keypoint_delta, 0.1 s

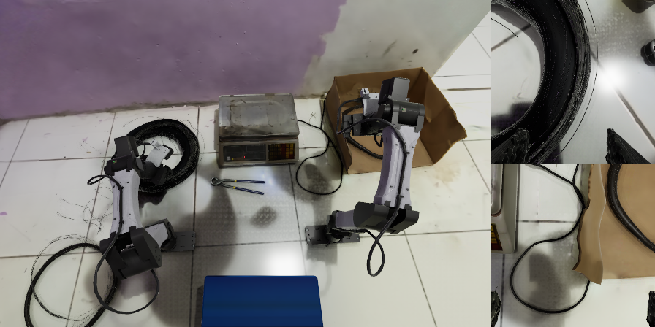R 365 680 487, -1 88 48, 100 -1 5, 94. L -293 839 411, 28 86 43, 85 -2 -53, 50. Camera 992, 0 89 46, 100 0 0

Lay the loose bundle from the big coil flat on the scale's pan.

L503505497507492504520492507
